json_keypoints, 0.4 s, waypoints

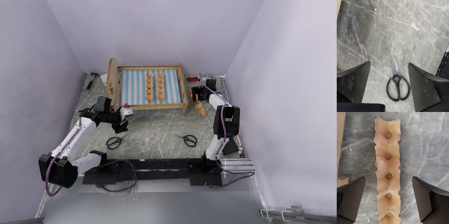R 469 -292 84, 68 18 -71, 28 -96 2, 80. L 203 176 150, 23 -66 -72, -94 -34 1, 66. Camera -193 -20 974, 51 -5 -86, 0 -100 6
{"right": {"points": [387.1, -314.0, 169.1, 454.8, -244.0, 83.0, 482.5, -339.8, 84.6]}, "left": {"points": [175.2, 255.0, 236.0, 162.4, 161.7, 150.0, 243.2, 190.9, 149.3]}}

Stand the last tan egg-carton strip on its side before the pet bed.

{"right": {"points": [386.1, -315.7, 126.5, 450.9, -244.0, 39.6, 479.5, -339.5, 39.4]}, "left": {"points": [175.3, 254.8, 236.1, 162.4, 161.5, 150.2, 243.4, 190.9, 149.4]}}
